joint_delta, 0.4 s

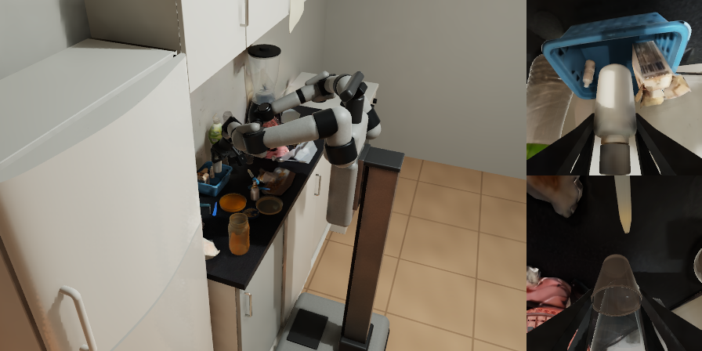R joints -56 51 -66 -92 -31 5 -69, 485 -246 69, 10 -17 -98, 85 53 -1, 42. L joints -73 17 -77 -80 -60 -26 -50, 538 -36 150, 50 -7 -87, 15 99 1, 37. Camera -282 1478 1236, 31 -77 -56, -93 -37 0

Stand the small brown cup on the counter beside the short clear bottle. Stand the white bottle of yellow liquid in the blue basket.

R521485499516485504519498 L572360540694398466559494
